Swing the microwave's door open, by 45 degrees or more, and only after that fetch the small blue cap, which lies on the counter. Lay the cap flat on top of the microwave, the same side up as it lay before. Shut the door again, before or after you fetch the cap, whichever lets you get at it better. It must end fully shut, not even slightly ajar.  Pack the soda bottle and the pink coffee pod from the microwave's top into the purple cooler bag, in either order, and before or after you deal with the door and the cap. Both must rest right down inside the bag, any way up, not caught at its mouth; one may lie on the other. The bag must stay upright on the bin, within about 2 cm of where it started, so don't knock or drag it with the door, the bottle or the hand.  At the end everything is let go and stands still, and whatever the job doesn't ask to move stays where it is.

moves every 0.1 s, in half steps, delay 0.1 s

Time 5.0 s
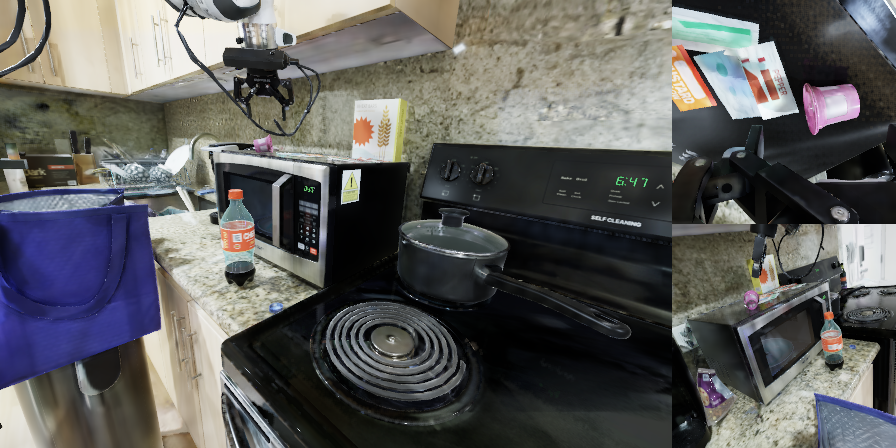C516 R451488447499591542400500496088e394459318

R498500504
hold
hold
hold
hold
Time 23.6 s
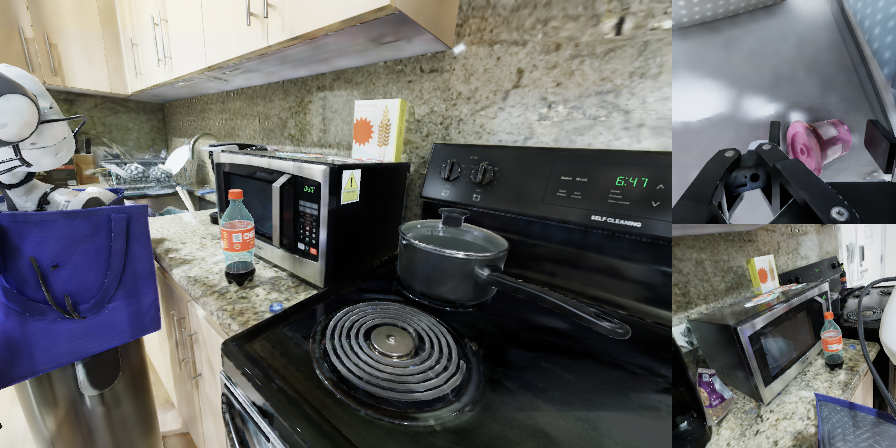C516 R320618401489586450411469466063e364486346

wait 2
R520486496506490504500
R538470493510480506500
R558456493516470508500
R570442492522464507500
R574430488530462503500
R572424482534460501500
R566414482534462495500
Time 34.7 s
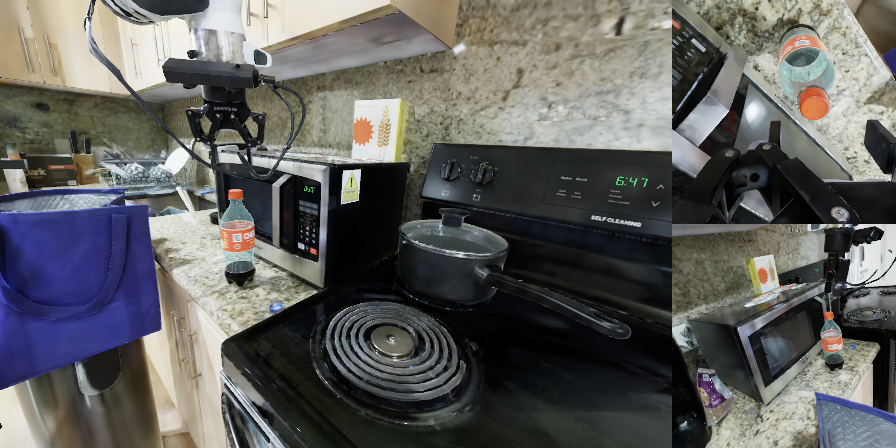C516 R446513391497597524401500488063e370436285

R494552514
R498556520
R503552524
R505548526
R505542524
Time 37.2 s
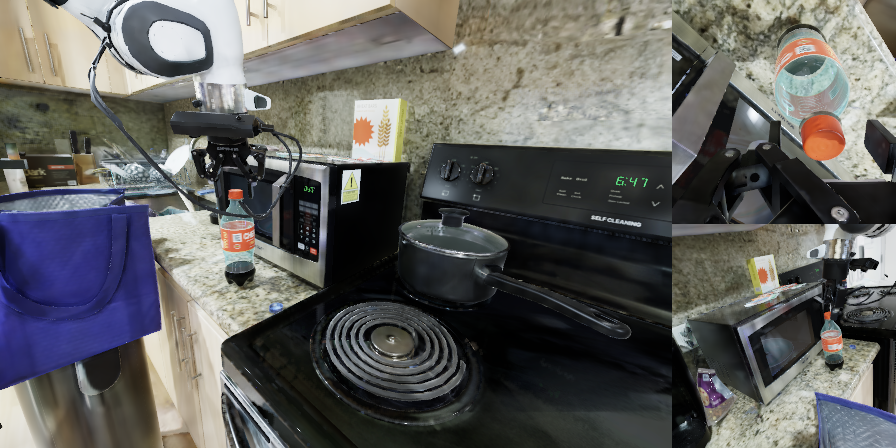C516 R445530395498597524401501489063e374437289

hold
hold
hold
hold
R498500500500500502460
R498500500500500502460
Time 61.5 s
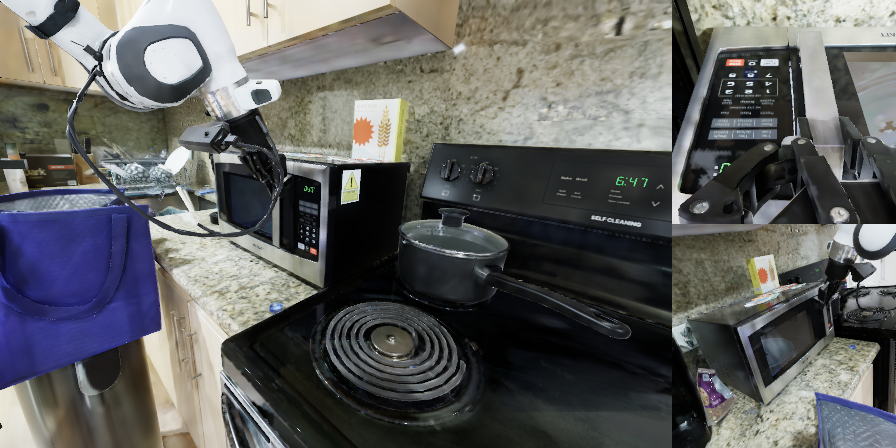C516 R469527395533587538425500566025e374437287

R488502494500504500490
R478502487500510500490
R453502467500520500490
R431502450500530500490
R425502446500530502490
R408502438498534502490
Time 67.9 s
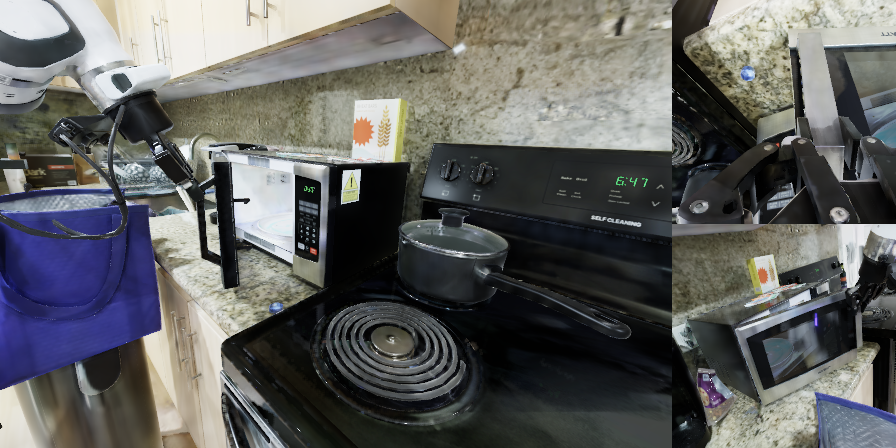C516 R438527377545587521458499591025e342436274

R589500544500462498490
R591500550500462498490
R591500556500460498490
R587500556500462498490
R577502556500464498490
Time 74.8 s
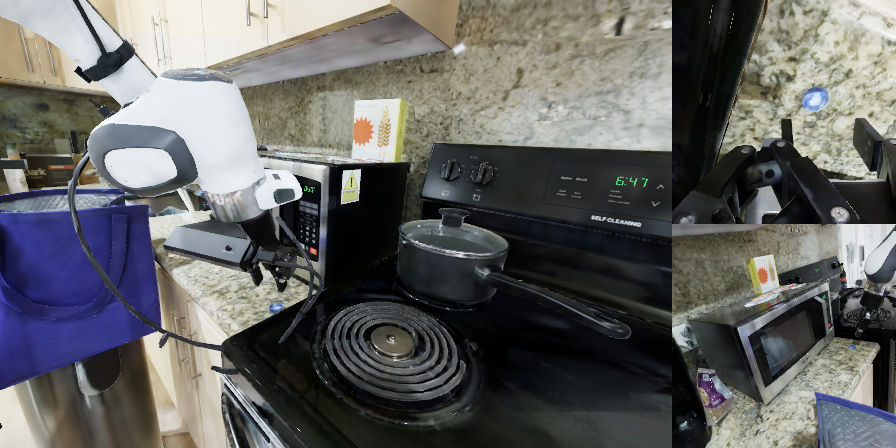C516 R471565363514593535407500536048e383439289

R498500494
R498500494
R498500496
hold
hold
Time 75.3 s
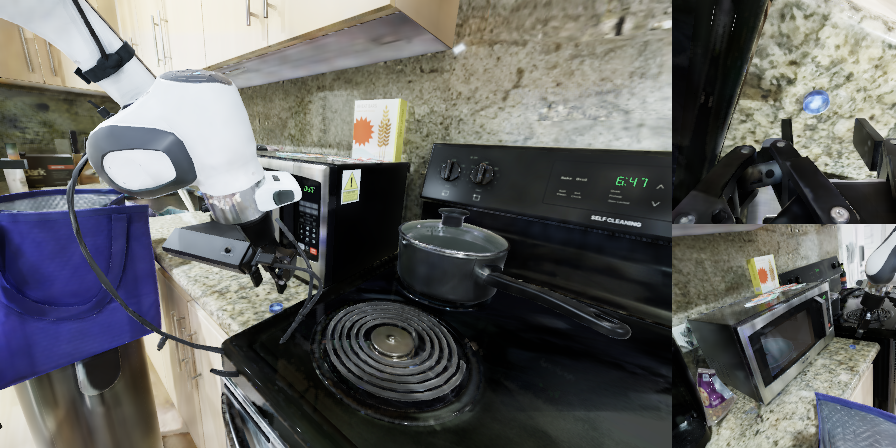C516 R471565362514593535407500536048e383440289

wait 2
R498520512
R499538522
R499542524
R503552526
R507550524
R511544526
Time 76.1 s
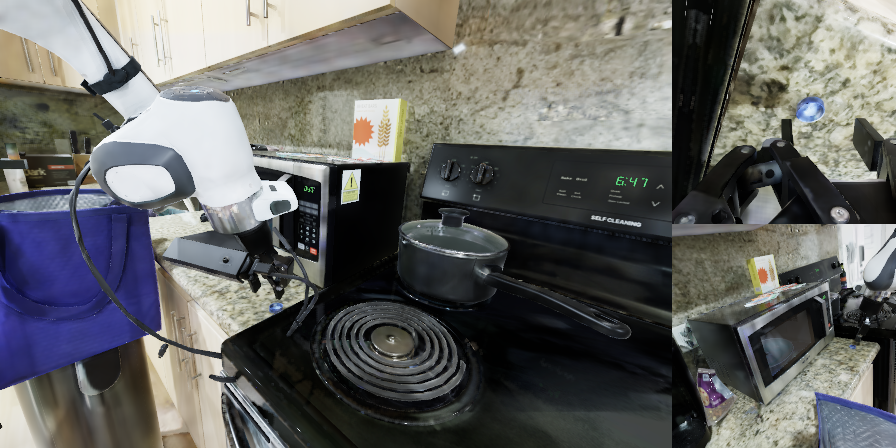C516 R469571364514593535407500536048e386441291

R513536526
R517530526
R517526526
R517524524
R515524524
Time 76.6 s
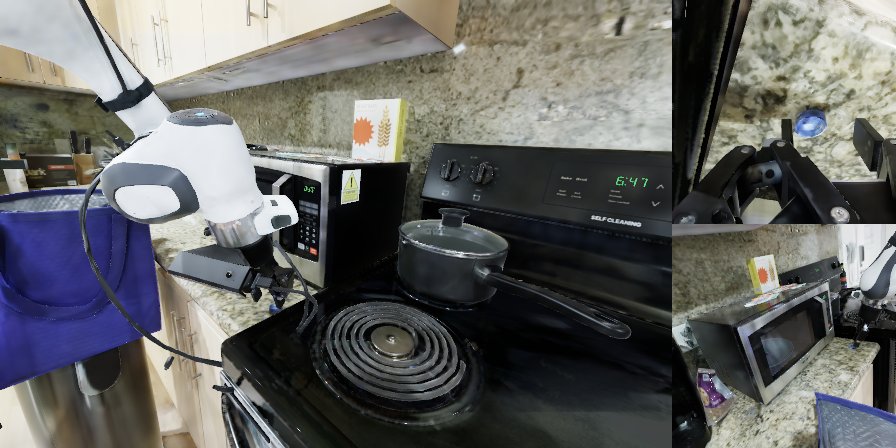C516 R470576366514593535407500536048e389443294

R515526522
R515522522
R514518518
R514512516
R512508516
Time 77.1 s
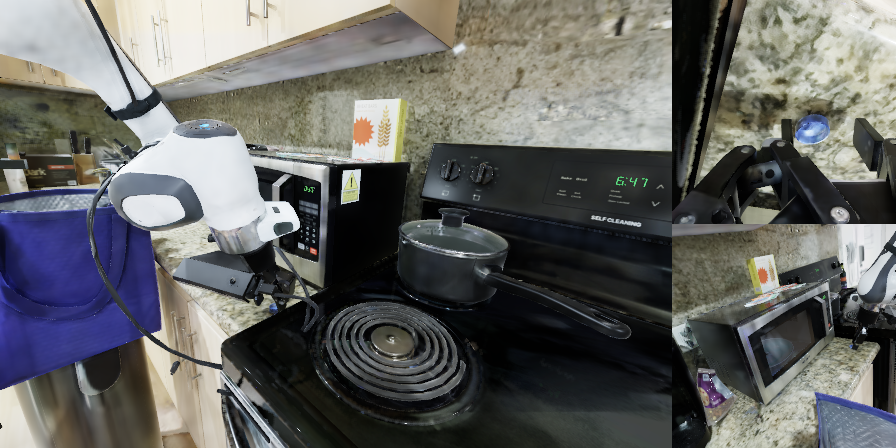C516 R470579367514593535407500536048e392445295

R512506514
R510506514
R508506512
R506506508
R502504506
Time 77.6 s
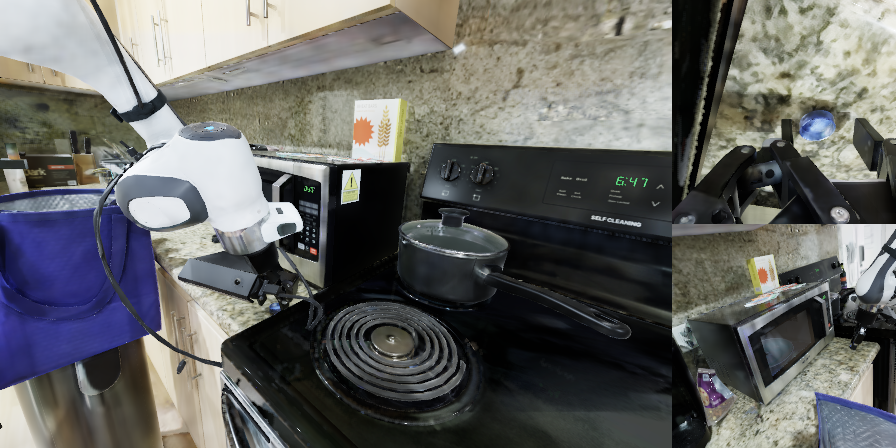C516 R472579368514593535407500536048e393445296

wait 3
R498498498
R498498498
R498498498
R498498498
R498498498
R498498496
R498498496
R498498496498500502460
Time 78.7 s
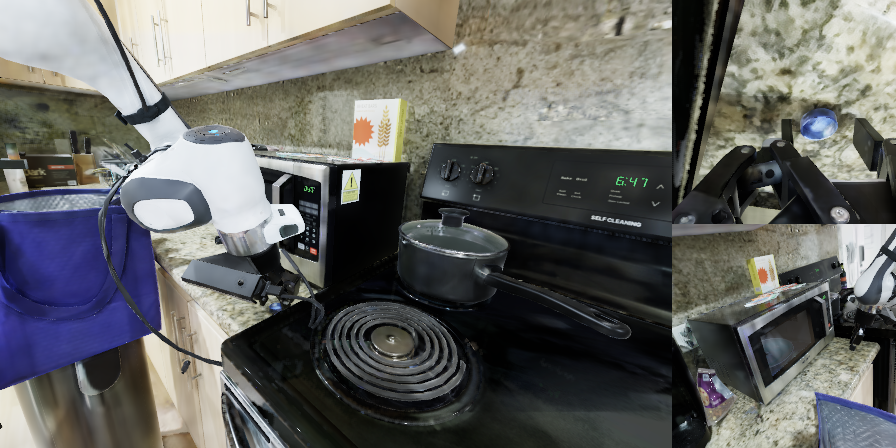C516 R472580369514593535407500536048e393446297

R498498496498500502460
R498498496498500502460
R498498498498500502465
R498498498500500502474
R498498498500500502474
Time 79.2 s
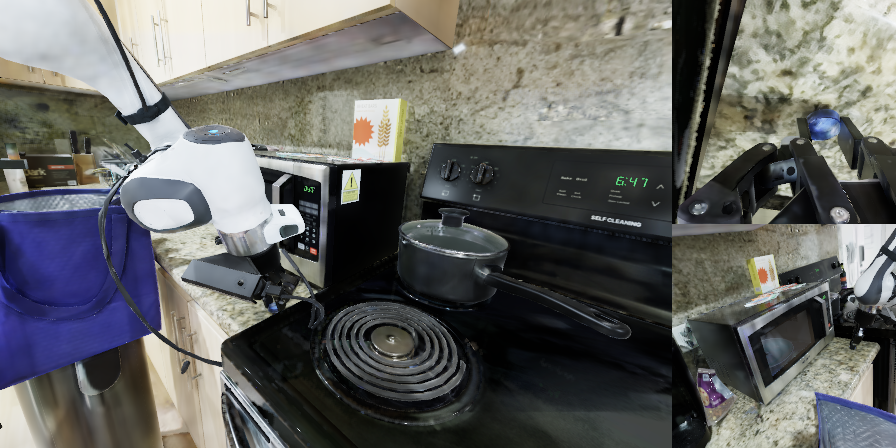C516 R472580369513593535407500536026e393446297

R500498498500500500474
hold
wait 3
R498472492
R494442486
R486404494
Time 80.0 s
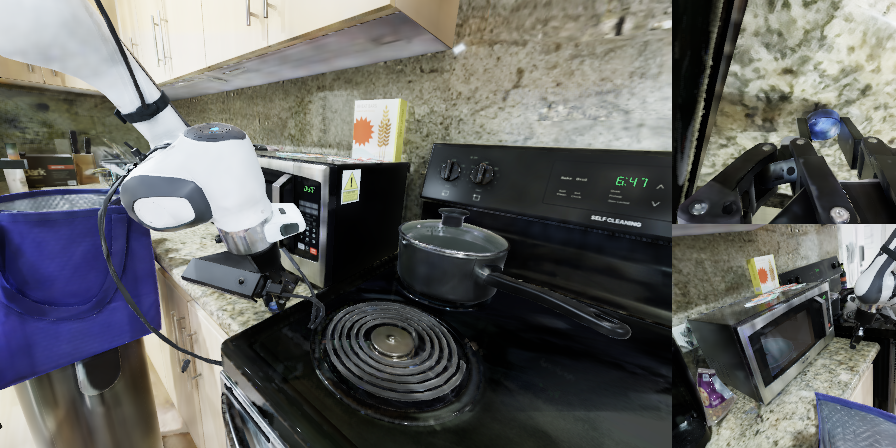C516 R472578369513593535407500536026e391444295

R478376501
R470358513
R465352523
R467354533
R473356541
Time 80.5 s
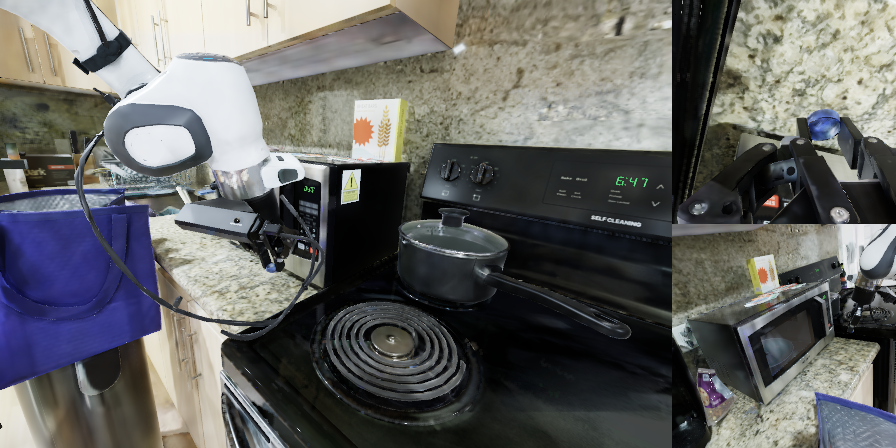C516 R470553371513593535407500535026e380438288

R485358550
R493360556500502502490
R502362562
R506364568500502502490
R510366574
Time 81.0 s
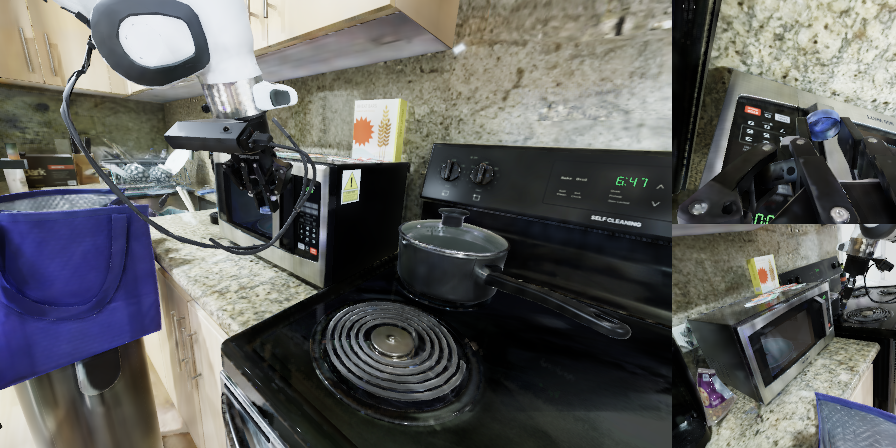C516 R467526378514593534407500537026e371435282

R510366578502502500490
R512370586
R516374594502502502490
R525406605
R537438615
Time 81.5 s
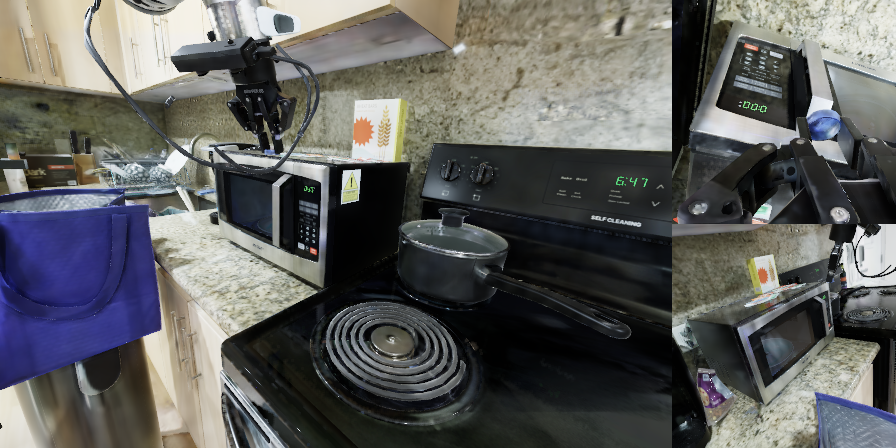C516 R468499388515593534408501539026e372436284

R545468621
R553500627500500504490
R555518627
R551526623
R543526605
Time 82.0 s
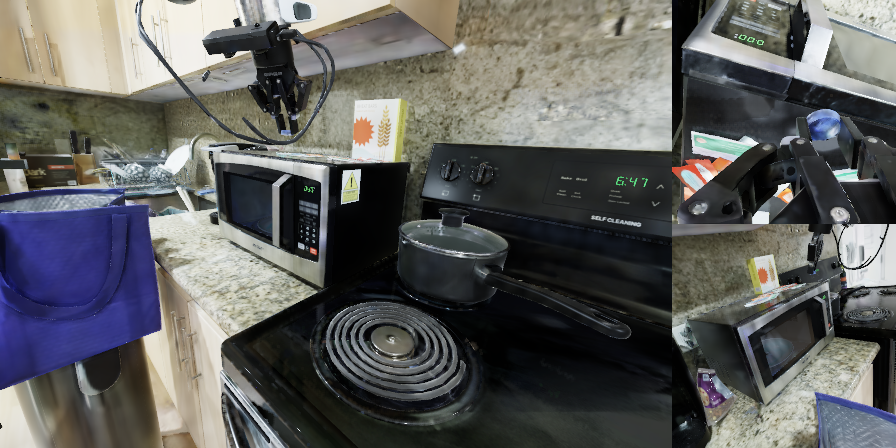C516 R475496403516593533408501540026e382440293

R534530589
R526532575
R520532566
R513530558
R507528548
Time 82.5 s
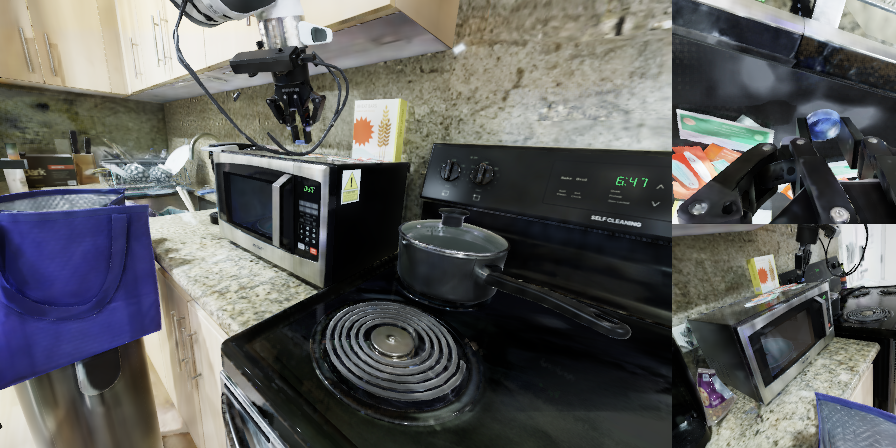C516 R480500411515593533408501540026e389446300

R503528542
R501528536
R499530536
R499530534
R499530534
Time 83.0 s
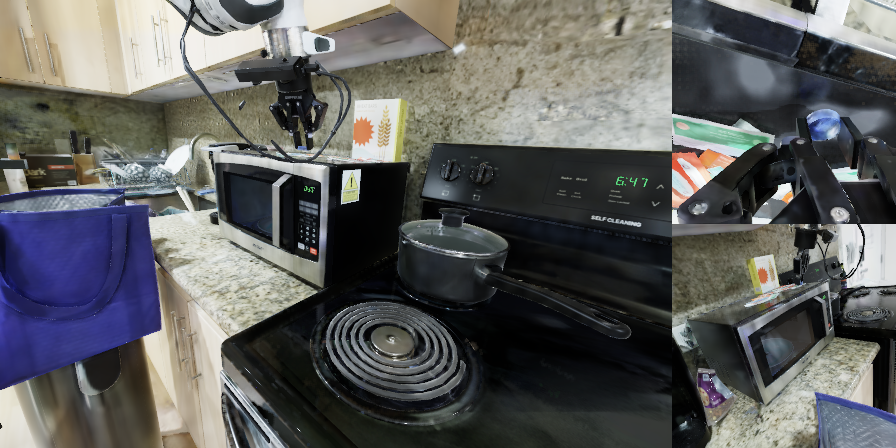C516 R480503412514594532408500540026e391447302

R499526534
R499522534506498498490
R499518532506498498490
R497518532
R497518530
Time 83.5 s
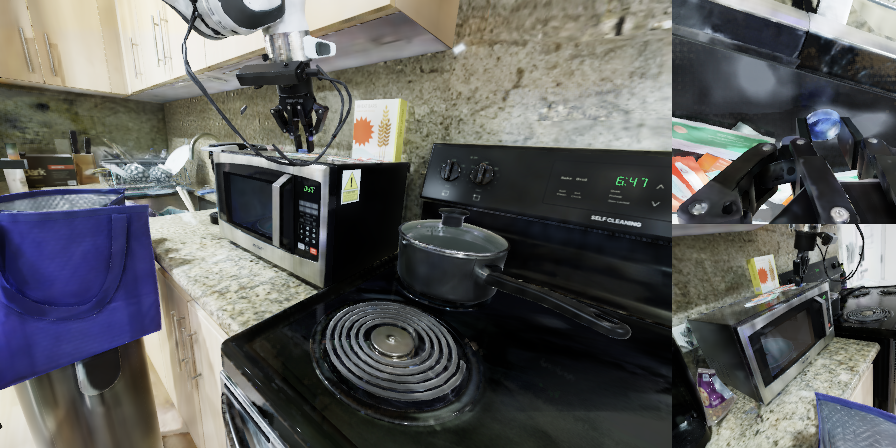C516 R481504413514594532408500540026e391448302

R497518530
R497516526
R498512518
R500506510
hold
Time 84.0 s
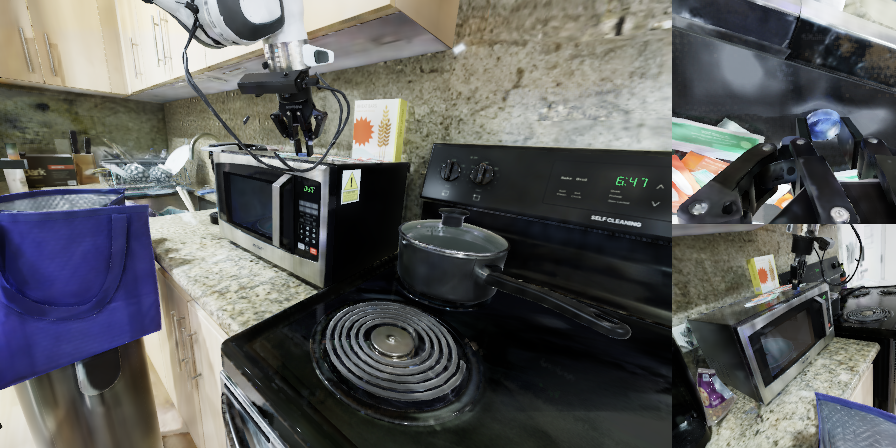C516 R480507417514593534408500539026e392448303

R500494500
R500494498
R500494498
R500494498
R500494498
R500494498
R500496498
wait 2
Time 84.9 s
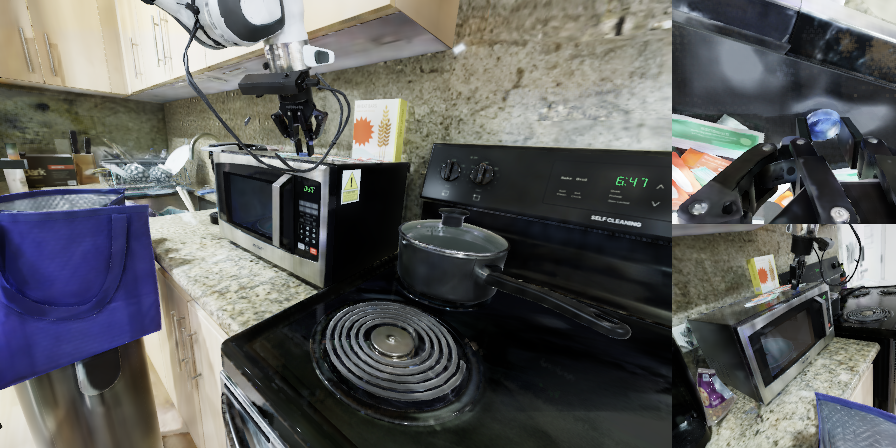C516 R480506417515593534408500539026e392448303

R498500496
R498500496
R498500496500500502516
R496500498500500502516
R496502498500500502516
R496502498500500502508
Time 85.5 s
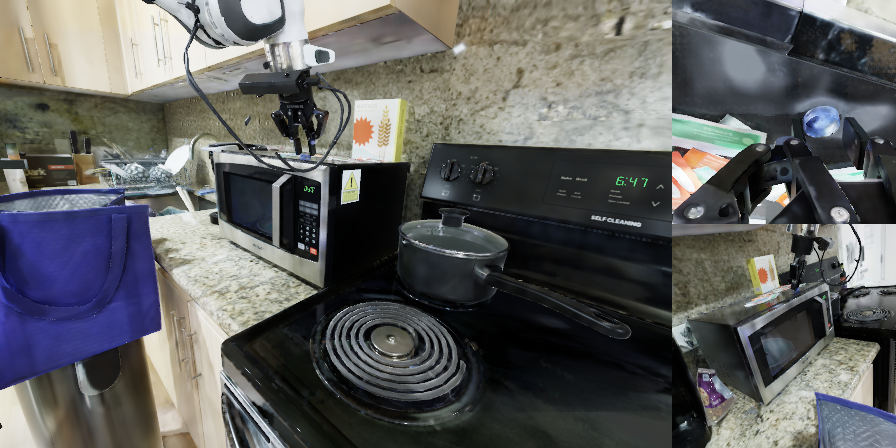C516 R481506417515593534408500540042e392448303

R496502500
hold
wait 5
R496478490
R492456482
R483432468500500498520
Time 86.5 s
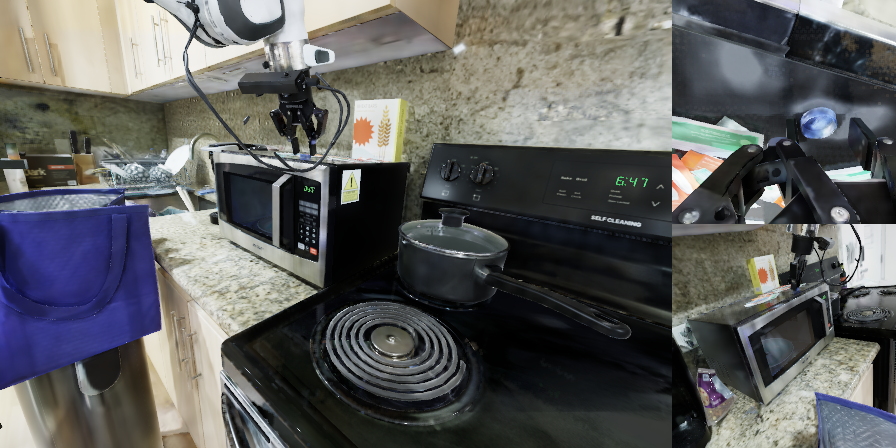C516 R480505416514593534408499540042e391447302

R479418460500500498520
R469410449500500500517
R463408439500500500507
R471438453
R481470468
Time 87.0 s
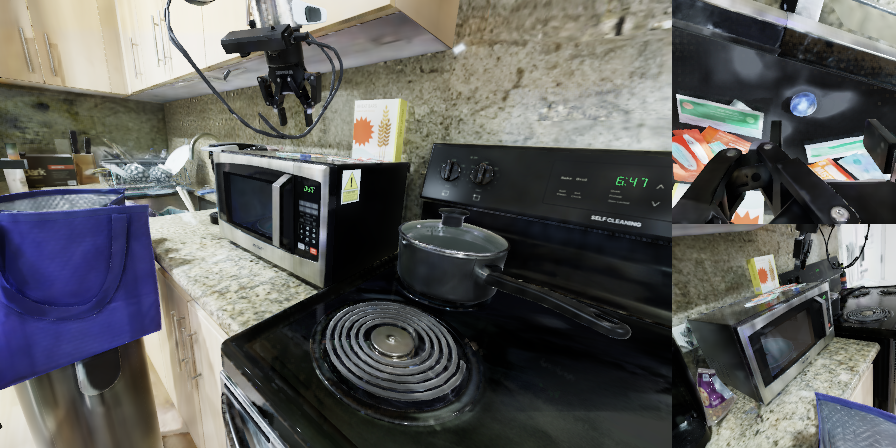C516 R475488408514593535409499540062e386443298

R492498484
R498514494
R502516498
R504512500
R506504500
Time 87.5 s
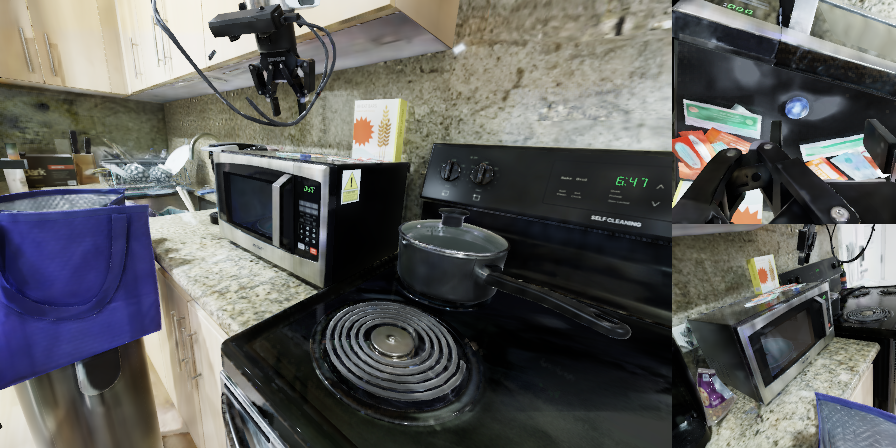C516 R473487406514593534409499540062e384442295

R506500502
R506498504
R504498504
hold
hold
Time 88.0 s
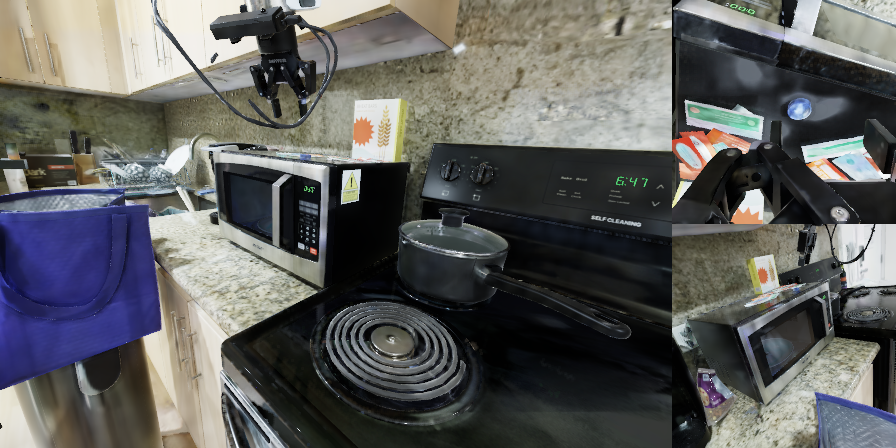C516 R474488406514593534408500540062e384442295

hold
hold
hold
hold
hold
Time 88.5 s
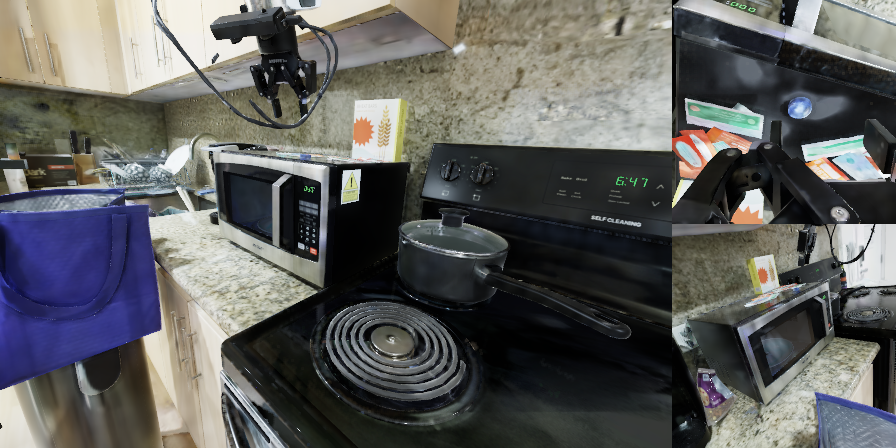C516 R474487406515593534408500540062e384442295

hold
hold
hold
hold
hold
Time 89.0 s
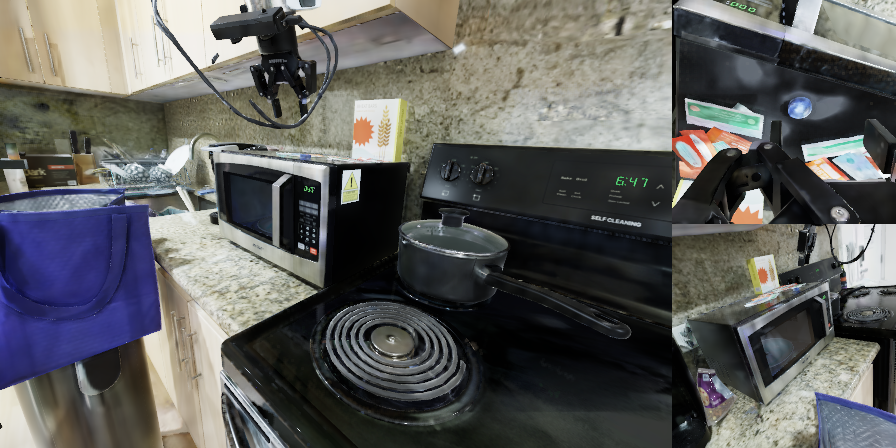C516 R474487406515593534408500540062e384442295

hold
hold
hold
hold
hold
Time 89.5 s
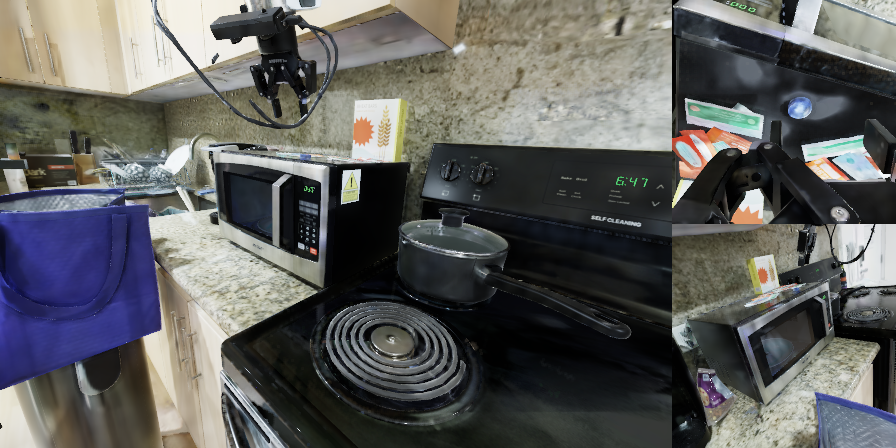C516 R474487406515593534408500540062e384442295

done
